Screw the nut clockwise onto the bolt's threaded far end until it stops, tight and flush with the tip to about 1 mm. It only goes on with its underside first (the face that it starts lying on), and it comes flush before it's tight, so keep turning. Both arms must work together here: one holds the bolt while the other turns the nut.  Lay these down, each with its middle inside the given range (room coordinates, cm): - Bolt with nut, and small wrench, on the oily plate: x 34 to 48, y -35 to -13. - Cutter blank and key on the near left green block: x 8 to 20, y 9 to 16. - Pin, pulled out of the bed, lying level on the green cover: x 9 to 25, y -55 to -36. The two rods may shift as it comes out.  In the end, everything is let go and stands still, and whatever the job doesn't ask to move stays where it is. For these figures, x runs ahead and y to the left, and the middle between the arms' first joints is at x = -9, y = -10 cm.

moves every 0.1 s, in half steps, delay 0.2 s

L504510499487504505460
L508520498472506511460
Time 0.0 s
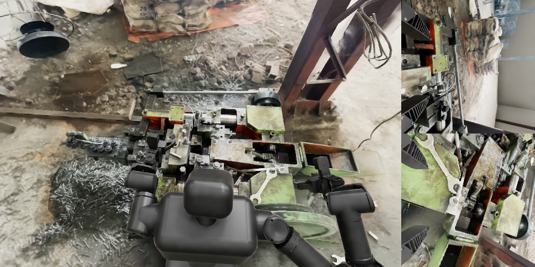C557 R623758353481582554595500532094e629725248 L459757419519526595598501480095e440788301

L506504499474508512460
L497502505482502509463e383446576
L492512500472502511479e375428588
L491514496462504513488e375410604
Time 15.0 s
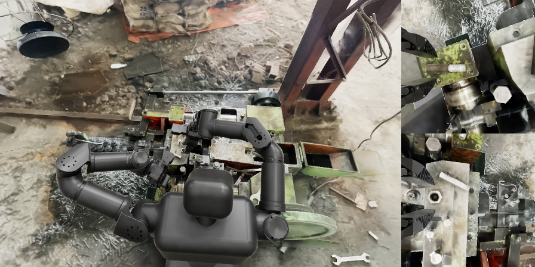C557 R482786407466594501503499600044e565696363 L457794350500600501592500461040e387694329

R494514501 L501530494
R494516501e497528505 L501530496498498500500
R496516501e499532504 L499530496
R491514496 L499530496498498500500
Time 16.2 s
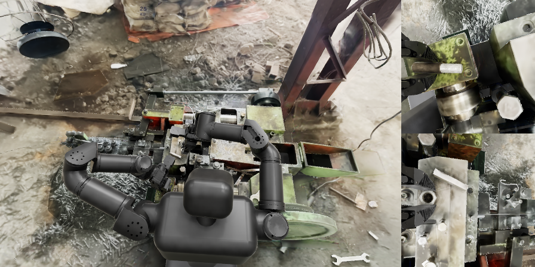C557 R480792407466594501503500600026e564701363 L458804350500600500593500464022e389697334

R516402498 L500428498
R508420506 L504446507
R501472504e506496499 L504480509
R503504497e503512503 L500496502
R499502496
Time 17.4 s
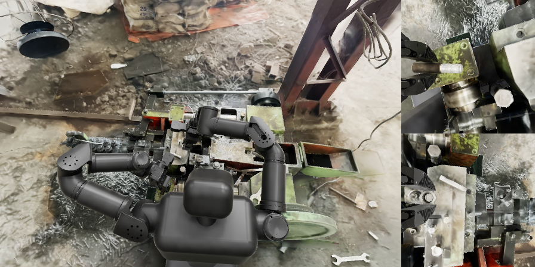C557 R482779406465594501501499600026e568696363 L458795349500600500593500463022e388694330

R517490494504480509490 L509490520501514498490
R517488492507476513490 L511488522501516498490
R517490496507480511490 L509490520502512500490
R517492492506478509490 L509490520502514500490
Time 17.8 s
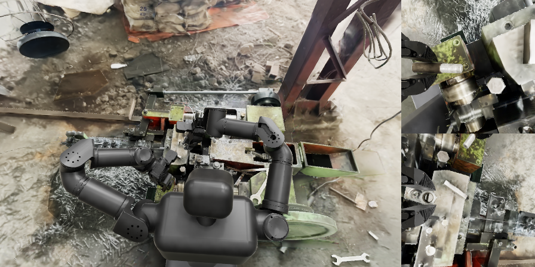C557 R485776405457590498485495599026e576696362 L461792353502600500588498453022e391691333

R517488492507474511490 L511488522501516498490
R517492496506480509490e538518495 L511490522503512497490
R516492496506482509490e535520493 L511490522501512498490
R512488489507476513490 L513488521501516498490
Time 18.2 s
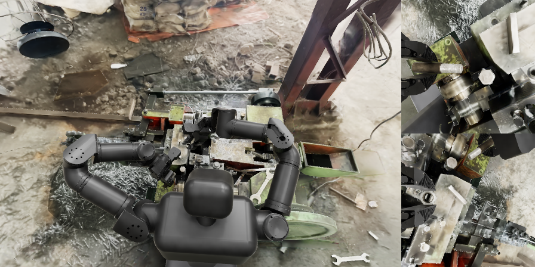C557 R488773404451587495469488594026e585697360 L463790357504600501583497445022e394687336

R513488495509480510490 L510490522504514499490
R515492494508482508490 L511490520501514498490
R517490492511476510490 L513488521501516498490
R517492496509480510490 L510490522502512500490
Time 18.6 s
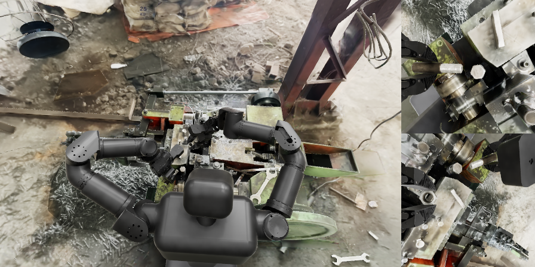C557 R491771403445583492456480588026e592700359 L465788360506600502577496436022e396685339

R516492498509482510490 L511490520501512498490
R517490496513478509490 L513488521501516498490
R516492498510482508490 L511490520501514498490
R516490498510484508490 L511490520501514498490
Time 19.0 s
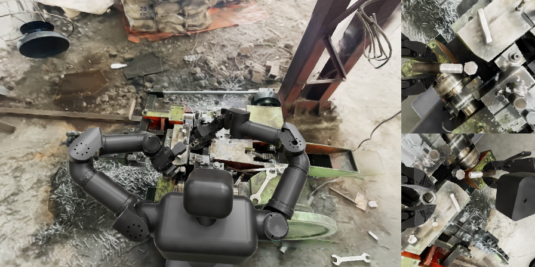C557 R494768401441580489444470577026e597702357 L468785364508600502570495429022e399684341

R518488498513480511490 L513488521501516498490
R514488499513482509490 L513488521501512498490
R514490499512482507490 L513490520501512498490
R516486496515478511490 L513488521501516498490
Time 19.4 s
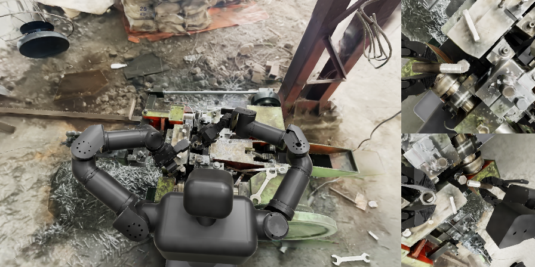C557 R497766400438577487436460566026e600704355 L470783368510599501562495421022e401683343

R516490500513484509490 L513490520501514498490
R515490501514486509490 L513490521501512498490
R514484499517480510490 L513488521501514498490
R515486501514484509490 L511488520503514497490
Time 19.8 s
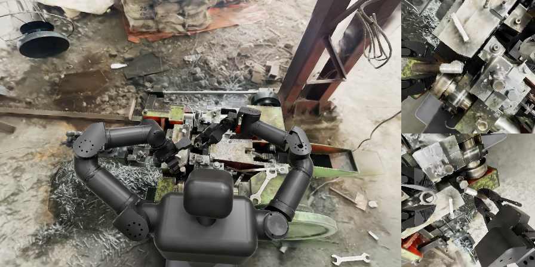C557 R500764399435574485431450551026e603706355 L473780371512599501553494416022e403682345

R515488503514486507490 L513488520501514498490
R516486498518482508490 L515488519501514498490
R513488501516484508490 L513490520501512498490
R514486499516486508490 L512490518501514498490
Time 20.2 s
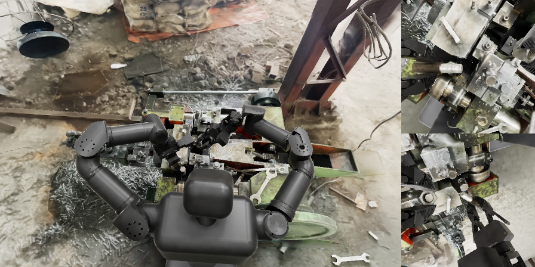C557 R503761398433572485428440535026e604708354 L475778375514599501544494410022e405682346

R516486498519484510490 L515488521501516498490
R514486499516486508490 L515488519501514498490
R513488501516486508490 L513490520501512498490
R514484499521482509490 L513488520501514498490
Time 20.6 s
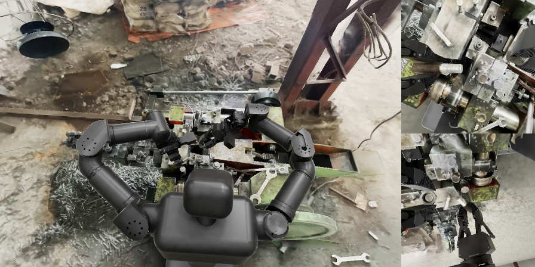C557 R506758397430570485428433518026e605708353 L477775379516599500534495406022e407683348

R514486499516486508490 L512490518501514498490
R512484499516488508490 L515490519501514498490
R516486498521486509490 L515488521501516498490e511488502
R514484499518488508490 L515488519501512498490e510486500
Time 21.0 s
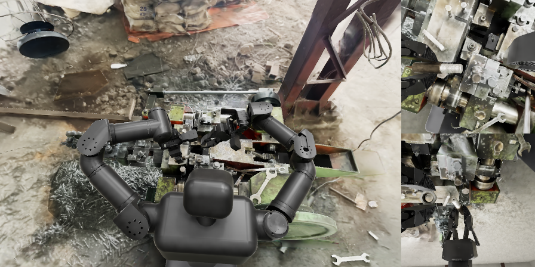C557 R509756396428568486431428500026e606709353 L480773382517598499525495403022e408683349

R508488500518488508490 L511488520501512498490
R502492500523486509490 L513488521501516498490
R502494501518488508490 L513488520503514497490
R500494498520488507490 L512488518503514497490
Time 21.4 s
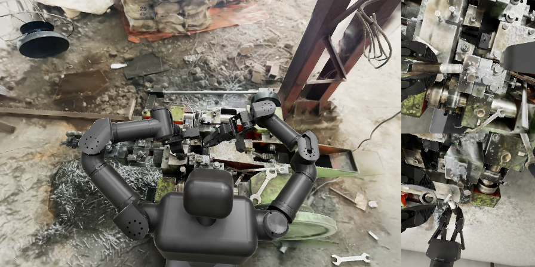C557 R511754396426566489436426482026e608710352 L482771386519598498514495401022e409681349

R498496500525486508490 L513486521501514498490
R497494497518488508490 L511490520501512498490
R496494499518490508490 L511490520501514498490
R498498500522488507490 L511488520501514498490
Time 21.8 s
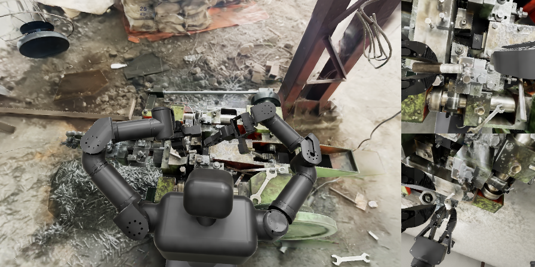C557 R511753396424564492442427465026e609713351 L485768389521598497504496400022e410681350

R497496497520488507490 L511488520501512498490
R497496497520492507490 L511488518501512498490
R498498499520492507490 L511490518501512498490
R497496497518492506490 L511490518501510498490
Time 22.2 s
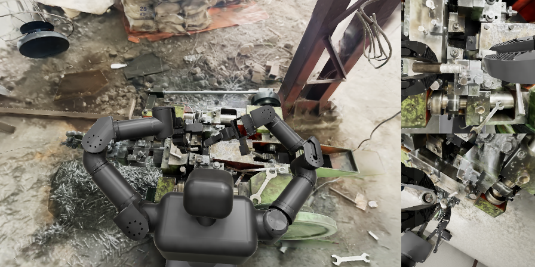C557 R511753396422562496448431450026e611716349 L487766392522597495494497400022e411680350

R498496499514494505490 L508492517502508500490
R498496499514494505490 L507494513502508500490
R498498499514494505490 L507494513502508500490
R498498499511496503490 L505494513501508498490
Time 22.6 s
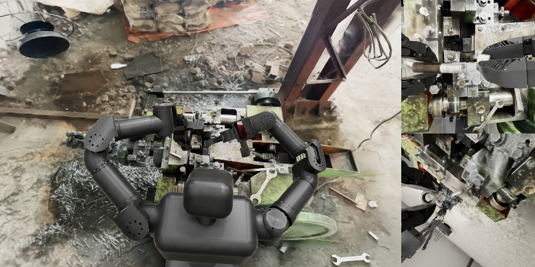C557 R511753396420559500453436439026e614718347 L489764395523597495487498401022e413680351

R500500498511496503490 L505496511500508498490
R500498498509496504490 L504496509500506500490
R500498498509496504490 L504498509500504500490
R498498500507498502490 L504498507500504500490
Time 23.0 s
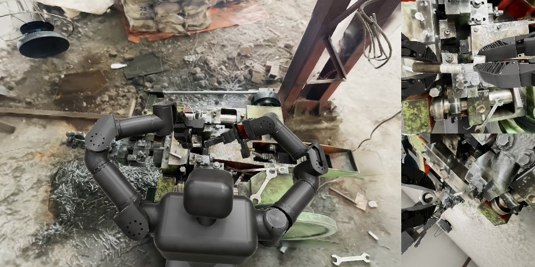C557 R511753396418558502457441432026e615720345 L490763397524597494481499402022e413680351

R498500499505498503490 L502498508502504500490
R498498500507498502490 L503498505502504500490
R500500500507498502490e508494492 L503498505500504500490
R500498498507498502490 L504498507500504500490
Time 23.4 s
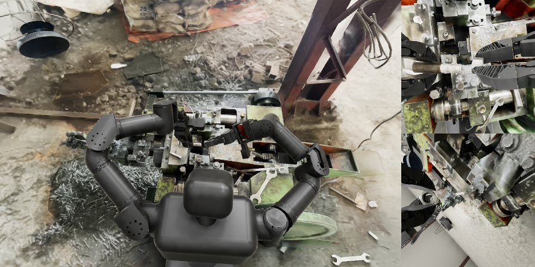C557 R511753396417556504459444428026e617721344 L491762398524597494478499402022e414680352

R500502498508498500490 L504498509500506498490
R498500499509498502490 L504498507
R500500498507498502490 L502500508500504500490
R500500498507498502490 L504500507
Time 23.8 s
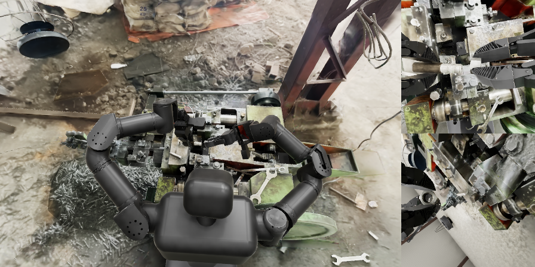C557 R511753396417555506460448425026e618720343 L492761399525597493475499403022e414680352

R498498500507496502490 L504498507500504500490
R500498498507496502490 L503498505500506500490
L501500504
hold
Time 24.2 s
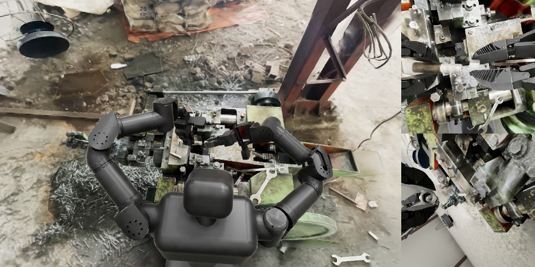C557 R511753396416554507462451421026e619721341 L493760400525597492472500404022e415680353

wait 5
R496500501
R494502501
R492502502
R492504502
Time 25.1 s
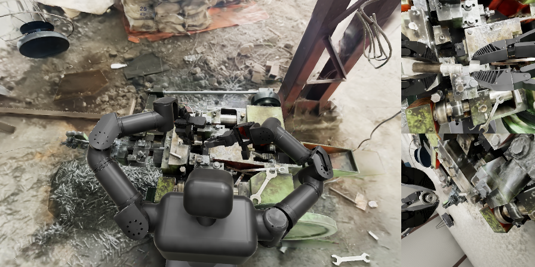C557 R511753396415553507463452420026e620722341 L493760401525597492471499404022e415680353

R492504502
R492504500
R494502499
R494504501
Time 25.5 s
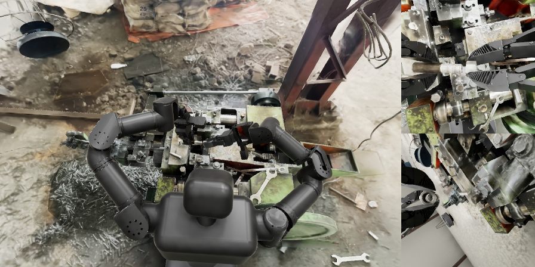C557 R509753396415553507463452420026e619722342 L493760401525597492471499404022e415680353

R492504502
R492504502
R492504502
R495504503
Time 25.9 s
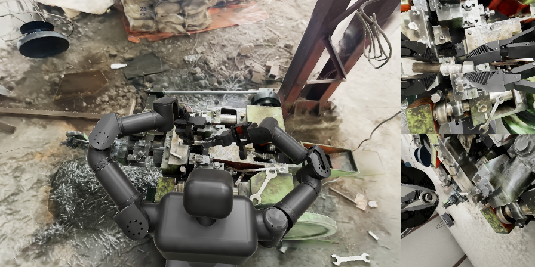C557 R508753396415553507463452420026e618722343 L493760401525597492471499404022e415680353

R494504501
R492504502
R492506502
R494504501
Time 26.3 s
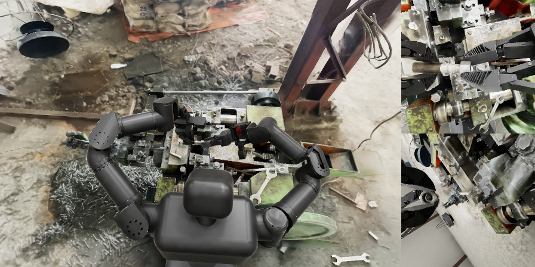C557 R507753397415553507463452420026e617722343 L493760401525597492471499404022e415680353

R492502502
R492502502
R492502502
R492502502
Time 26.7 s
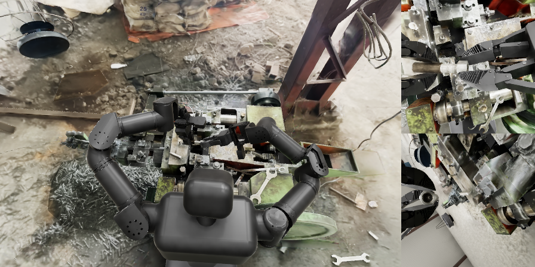C557 R506754397415553507463452420026e616723344 L493760401525597492471499404022e415680353

R492502502
R494502501
R494502499
R496500499
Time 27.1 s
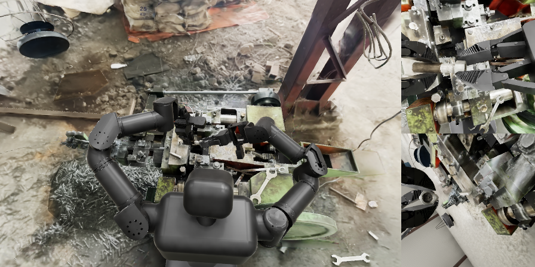C557 R505754398415553507463452421026e616723345 L492761401524597492471499404022e415680353

R496500499
R496500499
R496500499
R500500500
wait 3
R498500499484504504490
R495500497469510509490
R496502499464512511490
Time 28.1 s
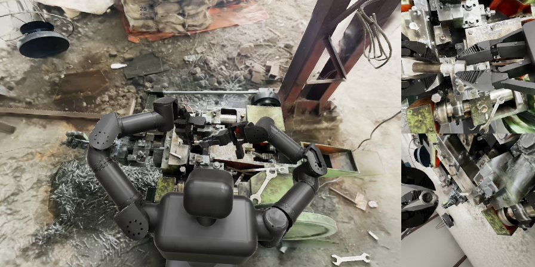C557 R505754398415553507463450422026e615723345 L492761401524597492471499404022e415680353

R496502499462510511490
R496502499462508511490
R494502501462510511490
R496502501464510511490
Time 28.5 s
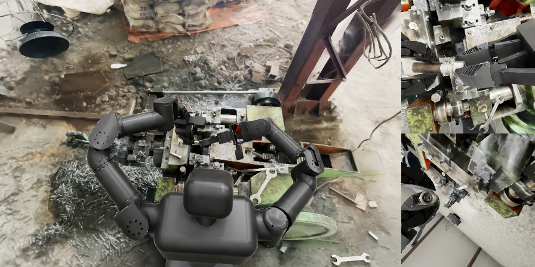C557 R504754398412547501462429441026e614725346 L492761401525597492471499404022e415680353

R496502499464510511490
R496502499462510511490
R496502499462510511490
R496502499464510511490
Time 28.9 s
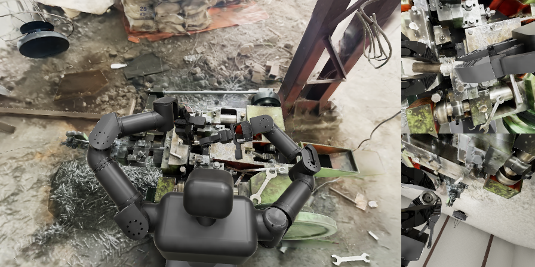C557 R504754398408539496465413465026e612727347 L492761401524597492471499404022e415680353

R496502499464510511490
R498502499462510511490
R498502499462510511490
R498502499464510513490
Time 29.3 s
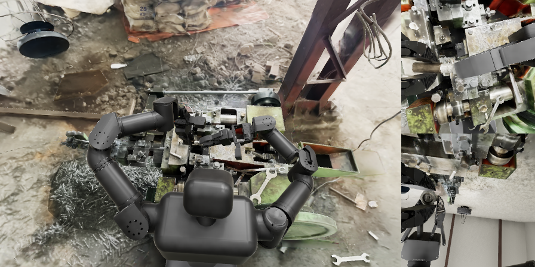C557 R504754398405530494471405493026e611729347 L492761401524597492471499404022e415680353

R498502499464510513490
R498502499462510511490e505502495
R497502497462510511490e507502494
R497502497463508509490
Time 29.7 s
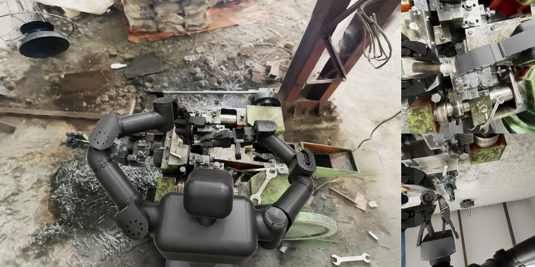C557 R504754398402519495480404522026e612732345 L492761401524597492471499404022e415680353

R497502497464508511490
R497502497464510511490
R497502495464510511490
R499502494464508511490
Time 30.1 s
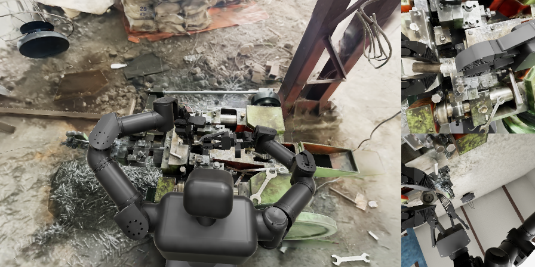C557 R504754398401510498490413548026e614733343 L492760401524597493471500404022e415680353

R499502494464508511490
R499502494464510511490
R499502494464510511490
R501500494464508511490
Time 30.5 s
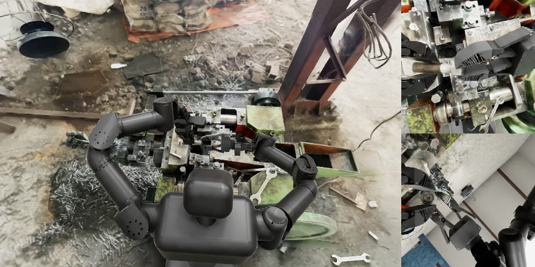C557 R504754398400502504502429570026e617735340 L493760401525597492471500404022e415680353

R501500496462508511490
R501500496464510511490
R501500496464510511490
R501500496464510511490
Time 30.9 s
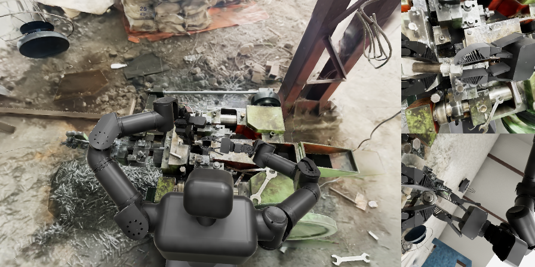C557 R503754398401496512512451586026e620736336 L493760401525597492471500404022e415680353

R501500496464510511490
R501500496464510511490
R501500498464510513490
R501500498464510513490
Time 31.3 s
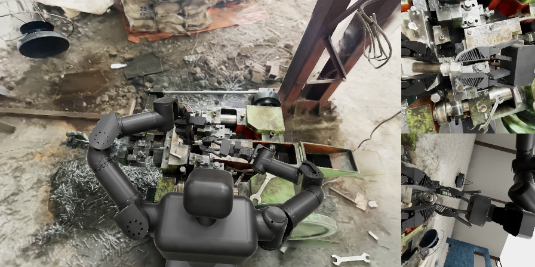C557 R503754398403493521522477595026e622736333 L493760401525597492471499404022e415680353

R501500498464510511490
R501498498464510511490
R501498498464510511490
R501498498464510511490
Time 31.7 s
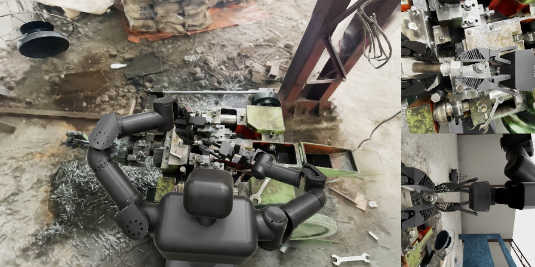C557 R503754398405492531530506595026e625736330 L493760401525597492471499404022e415680353

R501498498464510513490
R501498498464510513490
R501498498464510511490
R501498498464510511490
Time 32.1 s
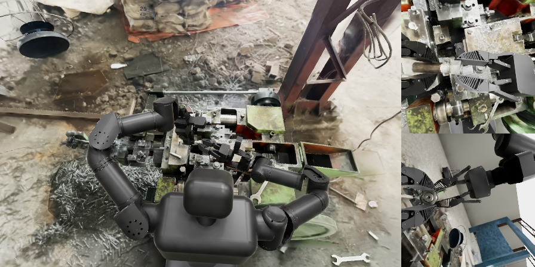C557 R503754398409493540535534587026e626735328 L493761401525597492471499404022e415680353

R501498498464510511490
R500500500500500500490
R500500500500500500490
R500500502491502504490
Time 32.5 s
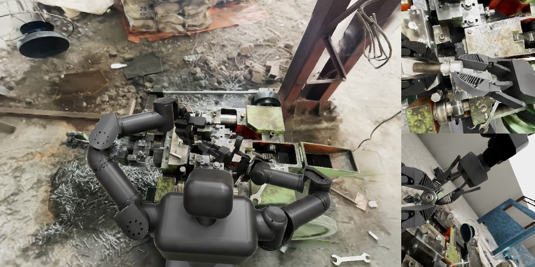C557 R503755398411498546538554575026e628735326 L493761401524597492471499404022e415680353

hold
R503496497485504506490
R503494497471510509490
R503494497467510510490
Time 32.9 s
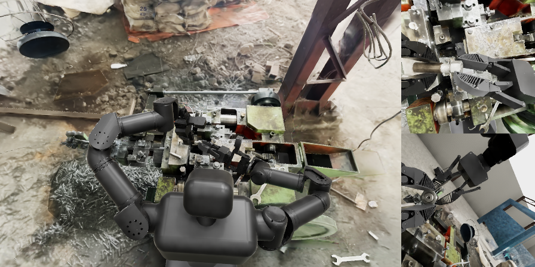C557 R503755398412498547538558572026e628735326 L493761401524597492471499404022e415680353

R501494498468510512490
R502492500468510512490
R500492500468510512490
R500492500470510511490
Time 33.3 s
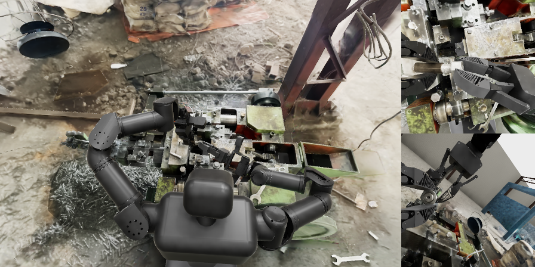C557 R504755398416505553538576553026e628734325 L493761401525597492471499404022e415680353

R500492498470510511490
R500490498468508512490
R500490498468508512490
R500490500470510511490
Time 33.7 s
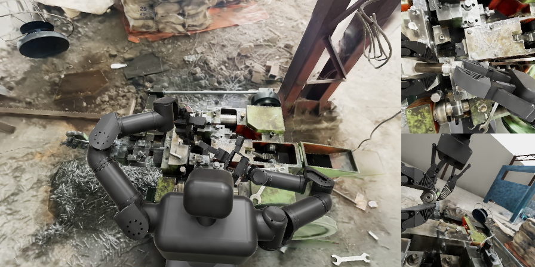C557 R504756398419513557535589529026e629734325 L493760401525597492471499404022e415680353

R498488500470510511490
R498488500483506508490
R498488499
R498490499
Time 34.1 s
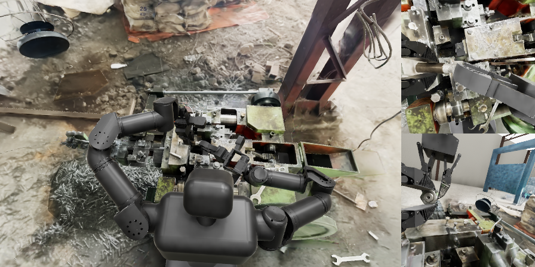C557 R504756398422521559530595506026e628734325 L493760401525597492471499404022e415680353

R498490499
R498490499
R498490499
R498490500
R498490500
R498492500502498501522
R498492500502498501522
R498494500500500500519
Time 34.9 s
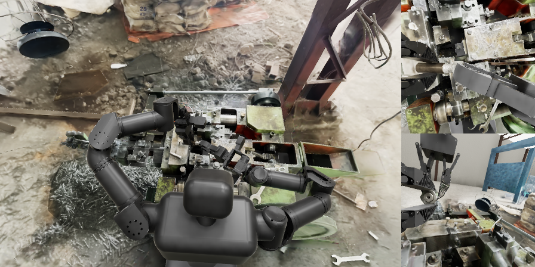C557 R504755398422521559529596505027e628734326 L493760401525597492471500404021e415680353

R500504502498500499507
R502508501
R503508503
R503508503
